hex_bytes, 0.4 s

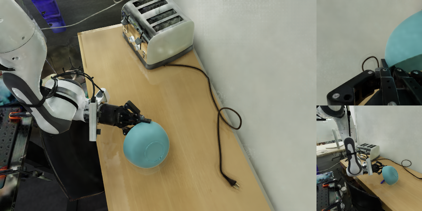R -35 680 282, 97 -5 -23, -11 76 -65, 5. Camera 804, 0 89 46, 100 0 0

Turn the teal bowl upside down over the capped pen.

7608017AB6928DA642C2C
